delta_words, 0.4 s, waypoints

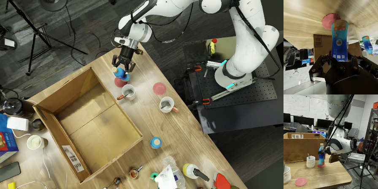R -130 1091 429, -35 49 -80, 87 -15 -47, 59. Camera 1233, 0 96 27, 100 0 0

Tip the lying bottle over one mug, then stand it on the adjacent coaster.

R left 12 up 1 away 2 tipnear 9 tipleft 13 close 39
